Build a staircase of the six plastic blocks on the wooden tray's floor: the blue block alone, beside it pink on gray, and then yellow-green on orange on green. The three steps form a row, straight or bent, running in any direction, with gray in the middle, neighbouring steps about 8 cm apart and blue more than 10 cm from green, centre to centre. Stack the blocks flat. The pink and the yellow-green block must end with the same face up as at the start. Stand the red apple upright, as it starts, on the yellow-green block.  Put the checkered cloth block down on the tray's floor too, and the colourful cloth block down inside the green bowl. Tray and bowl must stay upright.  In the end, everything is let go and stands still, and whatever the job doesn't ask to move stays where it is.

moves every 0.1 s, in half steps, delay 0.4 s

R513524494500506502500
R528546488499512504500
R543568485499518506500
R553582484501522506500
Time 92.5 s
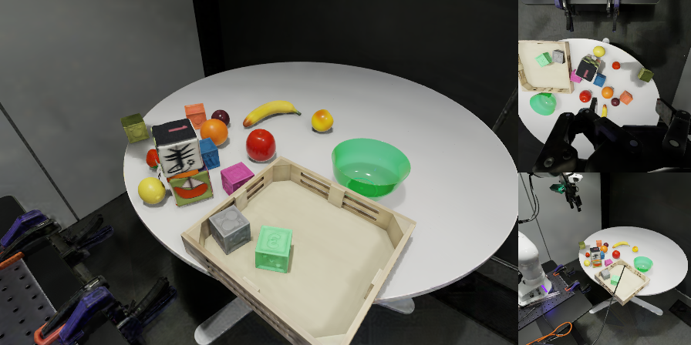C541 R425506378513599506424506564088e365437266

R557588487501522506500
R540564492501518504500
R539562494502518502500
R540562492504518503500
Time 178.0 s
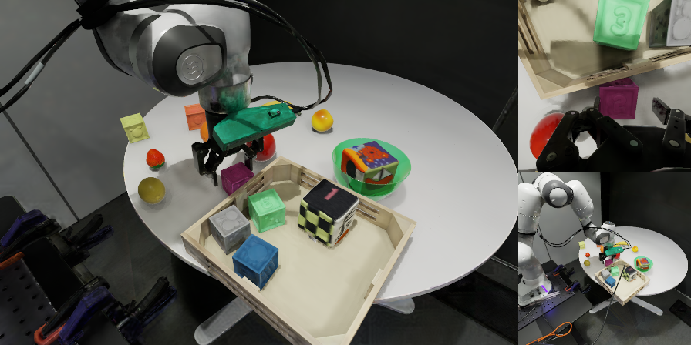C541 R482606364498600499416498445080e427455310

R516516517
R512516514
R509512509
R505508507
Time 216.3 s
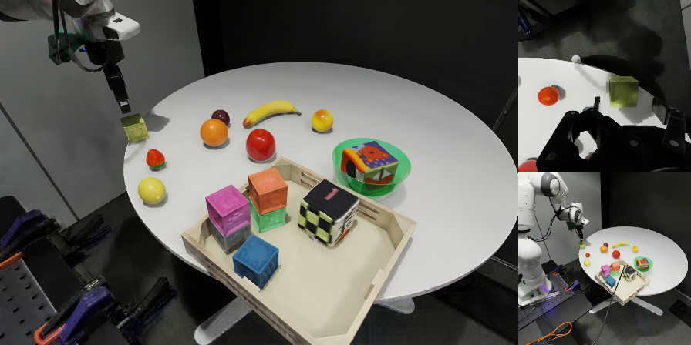C541 R410592420498600501453498588079e400452329

R506502503
R504500499
hold
R501498496
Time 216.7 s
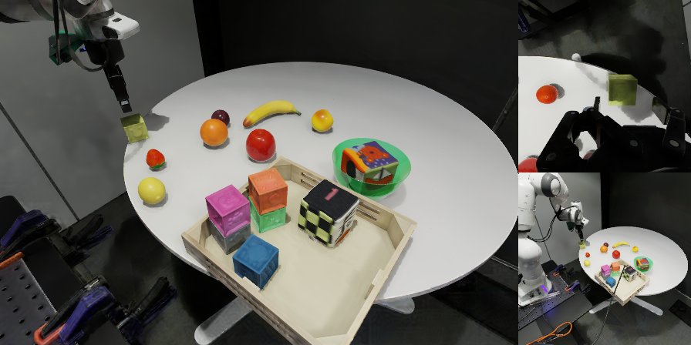C541 R410593421500600501453499588079e400453330

R499498496
R499498496
R499498496
R499498496
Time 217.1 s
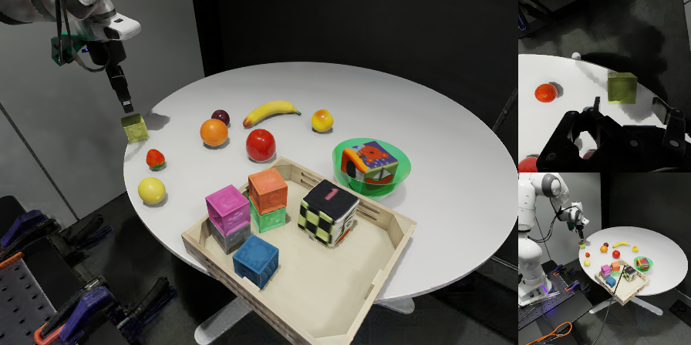C541 R411593422500600501454499589079e400454330

R501498496
hold
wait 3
R498518502500496500500
R497540504500492500500
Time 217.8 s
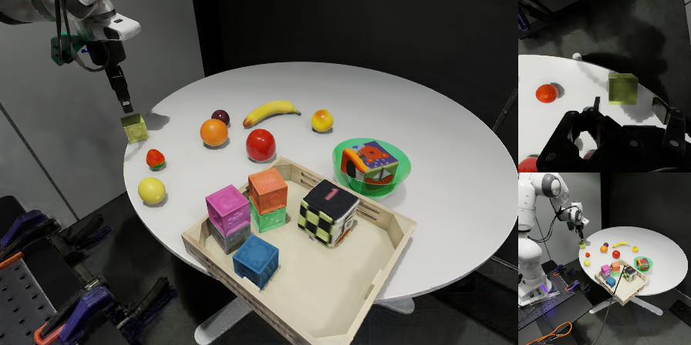C541 R411593421500600500453500589079e400454331

R497558504500492500500
R497566506500494502500
R498564512
R499556516506496501500
R501546518506498501500
R499538518506498501500
R499532518506498501500
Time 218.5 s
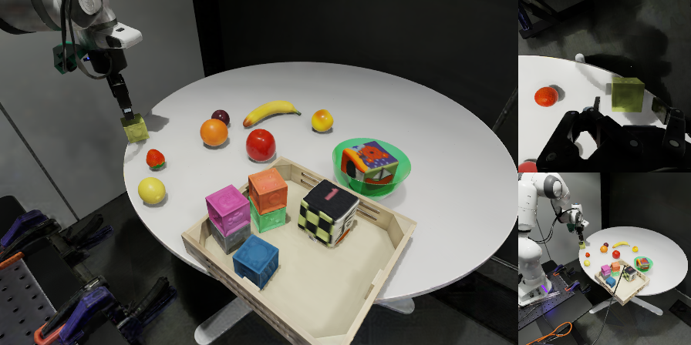C541 R410599419500600497452503587079e400456333

R499530516508498501500
R499530516508498501500
R500532514506498501500
R500526514506498501500
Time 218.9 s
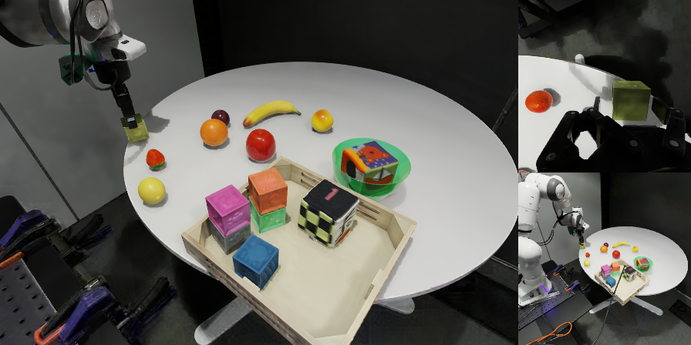C541 R411604420500600497451503587079e402459336

R499520516506500501500
R499514516506500499500
R500512514506500499500
R498510514506500499500
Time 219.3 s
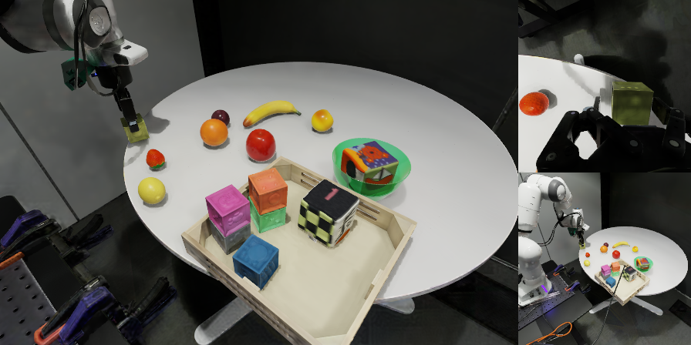C541 R411607420500600497451503587079e402461337

R498510514506500501500
R498510510
R499508506
R499504504
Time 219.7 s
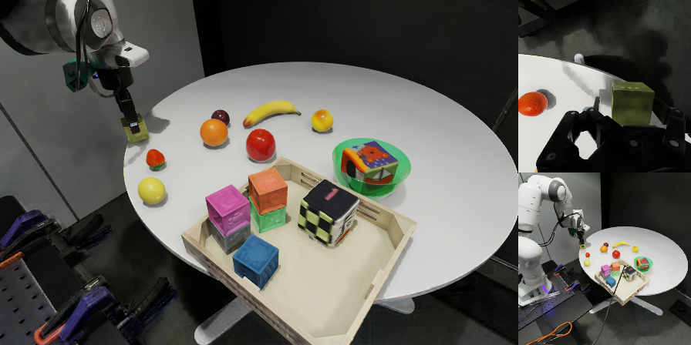C541 R411608420500600497450503587079e402462338

hold
hold
hold
hold
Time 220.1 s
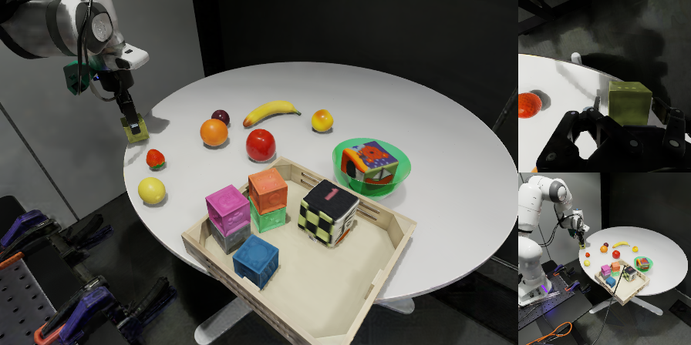C541 R410609421500600499450501587079e402462339

hold
hold
R500500498500500500460
R500500498500500500460
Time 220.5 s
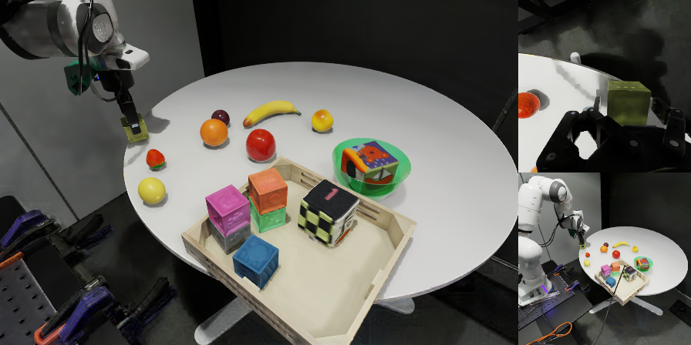C541 R410609422500600500450500587079e402463339

R500500498500500500460
R500500498500500500460
R500500498500500500460
R501500496500500500460
R501500496500500500460
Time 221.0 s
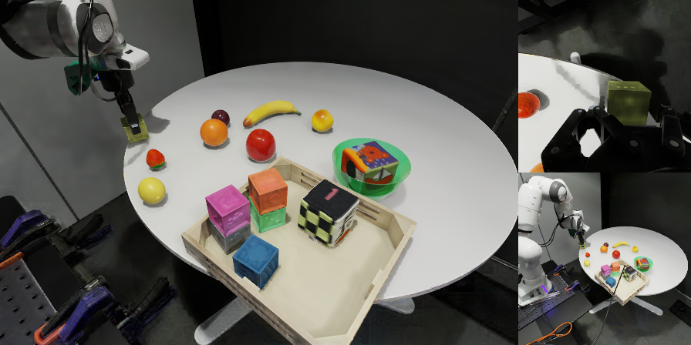C541 R410609422500600500450500587062e402463339

R501500496500500500460
hold
hold
hold
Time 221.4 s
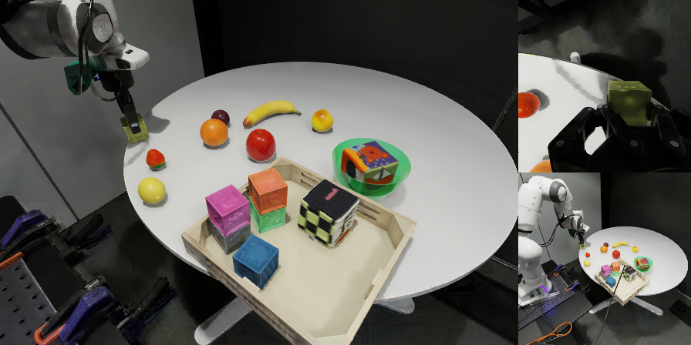C541 R410609422500600500450500587048e402462339

hold
R512478486
R524458476
R543444460
R553432448500500500490
R554430440
R553432434
R550436431497500504490
R548440429
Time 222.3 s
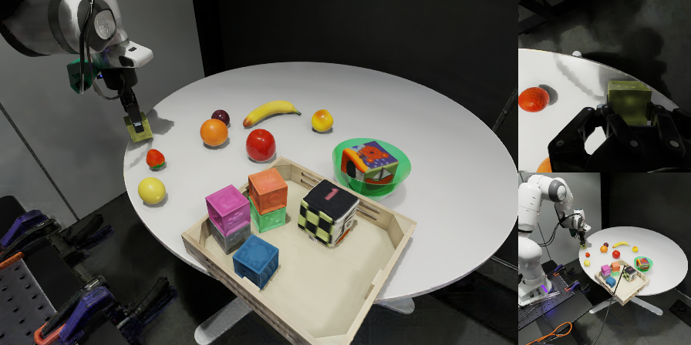C541 R415607419501600500452500588048e403460336

R529452446
R529454446497500506490
R531454444497500506490
R538452437497500506490
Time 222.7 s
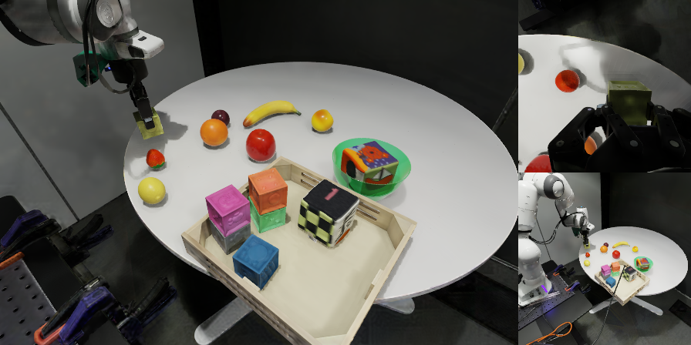C541 R427599411502600501453500588048e405454328

R528458450497500506490
R533456449497500506490
R535456445497500506490
R544454440499500506490
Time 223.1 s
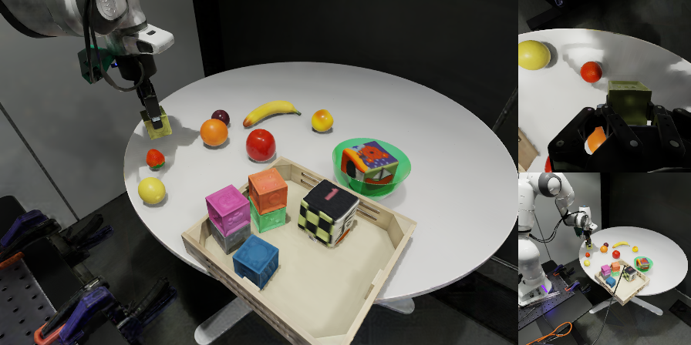C541 R435594404502600501454500589048e406450322

R532460450499498506490
R537460449499500506490
R537460445497500506490
R546456441497500506490
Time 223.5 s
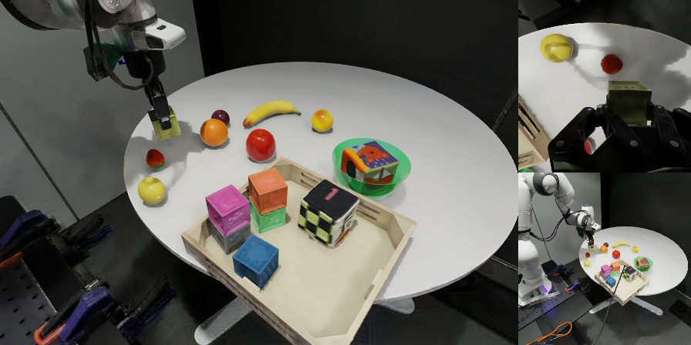C541 R442590396502600501455501589048e406447317

R534462453
R538462451
R539462449499500506490
R548460443499500506490
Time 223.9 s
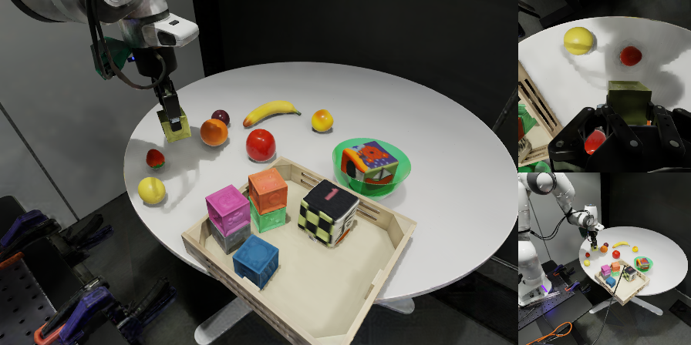C541 R451587389502600501456501590048e406444312

R536464455499500506490
R538464453501500506490
R538464451501500506490
R545462445501500506490
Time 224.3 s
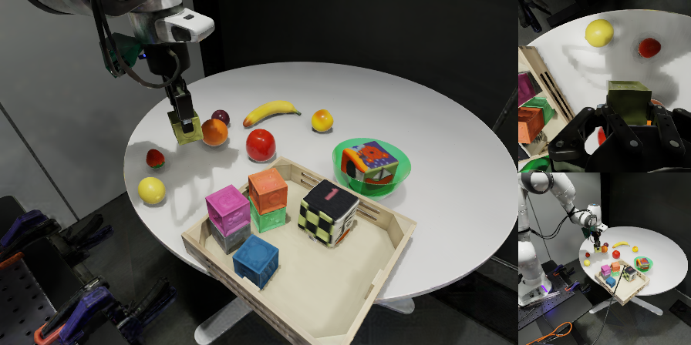C541 R459583381503600500457501590048e405442307

R533466457501498506490
R536466455501498506490
R540466456501500508490
R547464449501500508490
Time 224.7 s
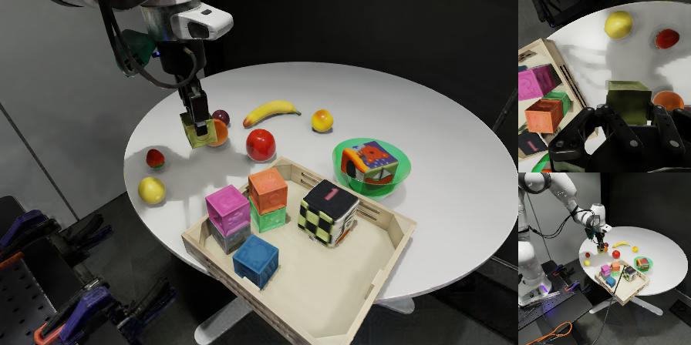C541 R468580374503600500458501591048e405441304

R536468463501500506490
R542468464501500506490
R546468465503498507490
R555466458503498507490
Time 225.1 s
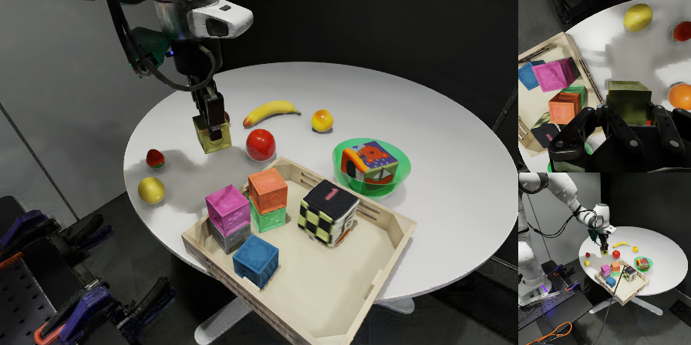C541 R476577365503600499459502591048e406440301

R544470469503498509490
R544472469503500509490
R539474474503500509490
R538478478503498507490
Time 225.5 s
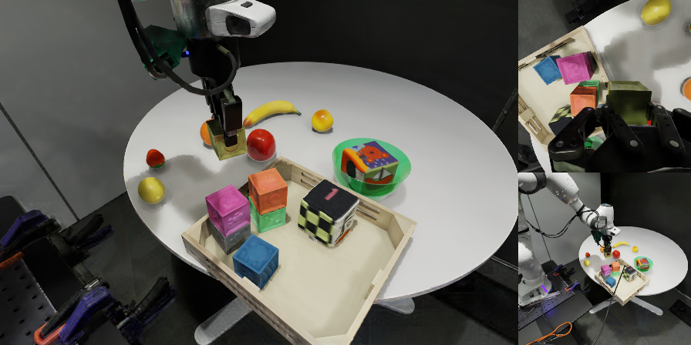C541 R484574357503600499460502592048e406440298

R535480481503498507490
R530484489503498507490
R523490496503498509490
R520494501503498509490
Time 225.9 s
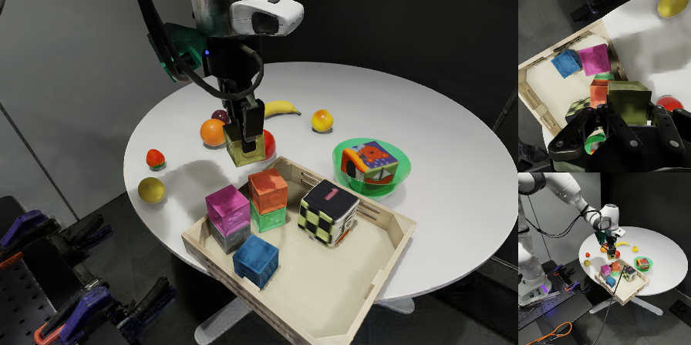C541 R491572350503600499462502592048e407440297

R518498503503498509490
R515500505503498509490
R515502505505498509490
R515500505505496507490
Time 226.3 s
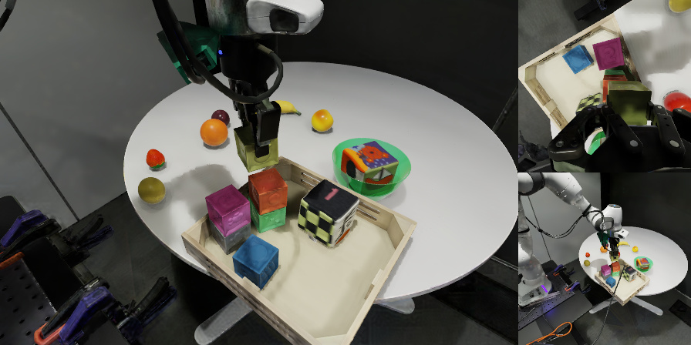C541 R496570345503600498462503593048e408440296

R515500506505496507490
R513496510503496507490
R508496515503498507490
R505494519503498507490
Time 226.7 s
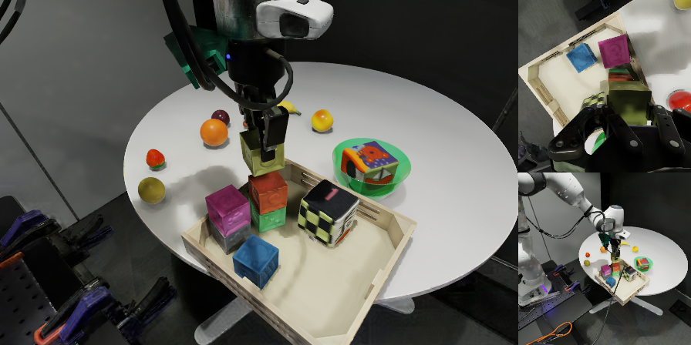C541 R498571343503600498463503593048e410441296

R503494519503498507490
R503494517503498507490
R501494516503498507490
R501496516503498505490
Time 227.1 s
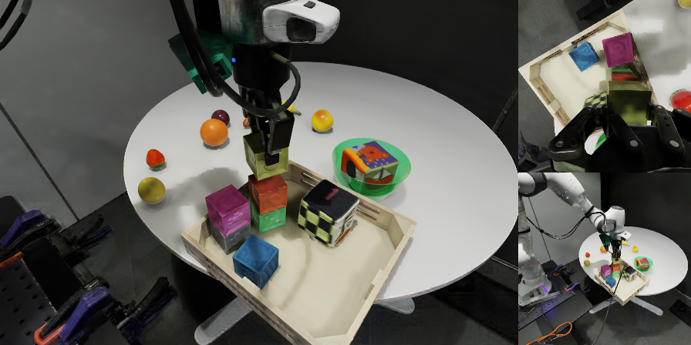C541 R500572342503600498462503593048e411441296

R500498512
R499500508
hold
hold
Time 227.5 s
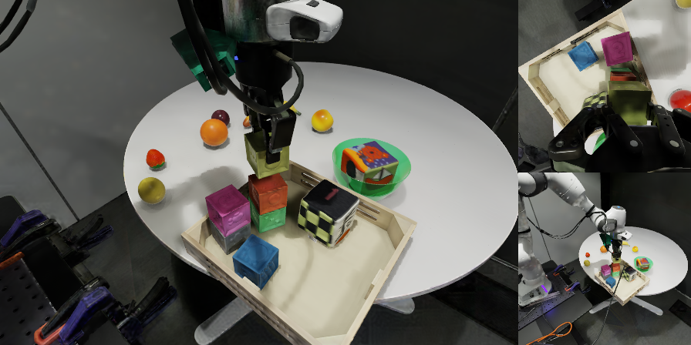C541 R500571343501600499462501593048e411441296

hold
hold
hold
hold
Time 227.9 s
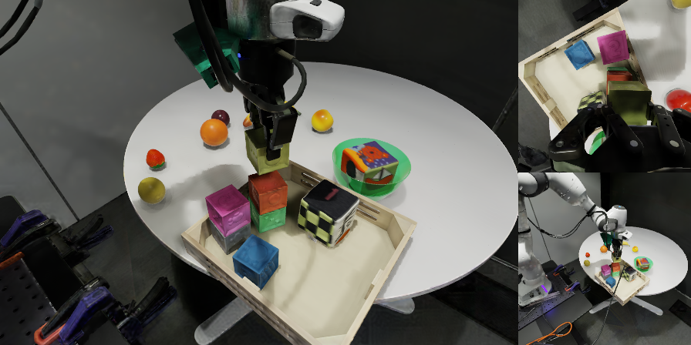C541 R500571344500600500462500592048e412442297

hold
R498514500
R498528498
R498536498500502500490
R500536498
R504534501
R506530503
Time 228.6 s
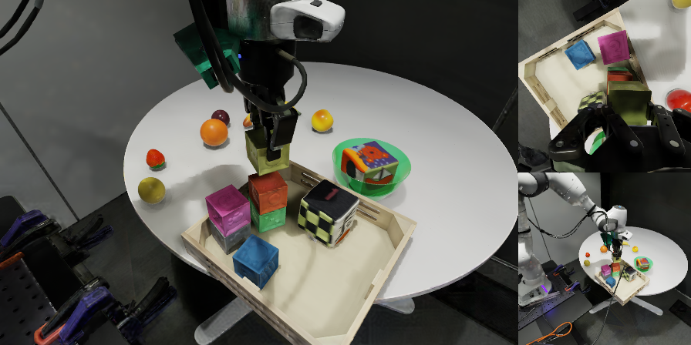C541 R500572344500600500462500592048e412442297

R506526503503502494490
R506526503503502494490
R506526503503502494490
R504526503
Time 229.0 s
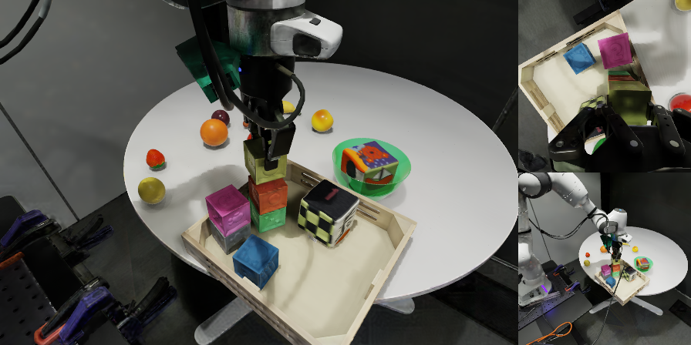C541 R499576343498600499462500592048e414443298

R504520503
R504514503
R504508503
R503506505
